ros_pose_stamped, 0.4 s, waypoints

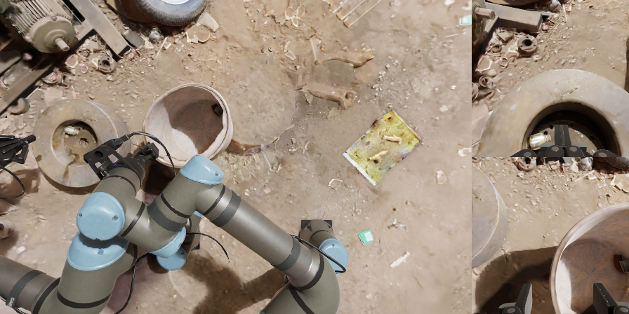R 417 318 418, 36 16 -92, 47 -88 3, 60. L 457 738 307, 46 -36 -81, -59 -80 2, 0. Camera 451 17 1110, -8 4 -100, -1 -100 -4
right_pose: {position: {x: 0.4167, y: 0.3183, z: 0.4183}, orientation: {x: -0.950, y: -0.240, z: -0.196, w: 0.033}}
right_gripper: {position: 0.0602}
left_pose: {position: {x: 0.4565, y: 0.7384, z: 0.3074}, orientation: {x: 0.905, y: -0.295, z: 0.287, w: 0.105}}
left_gripper: {position: 0.0000}

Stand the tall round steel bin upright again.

right_pose: {position: {x: 0.4160, y: 0.3175, z: 0.4209}, orientation: {x: -0.950, y: -0.239, z: -0.198, w: 0.034}}
right_gripper: {position: 0.0601}
left_pose: {position: {x: 0.4564, y: 0.7386, z: 0.3075}, orientation: {x: 0.905, y: -0.295, z: 0.287, w: 0.105}}
left_gripper: {position: 0.0001}
